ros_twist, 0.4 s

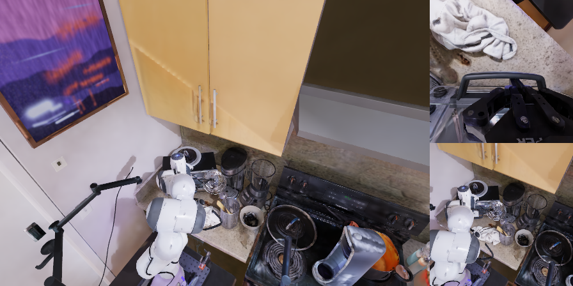R 403 181 176, 5 3 -100, -59 81 0, 0. Camera -270 -412 1354, 67 36 -66, 47 -88 0

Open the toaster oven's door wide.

twist: {linear: {x: -0.073, y: -0.054, z: -0.085}, angular: {x: 0.02, y: -0.02, z: 0.00}}
gripper: {position: 0.000}
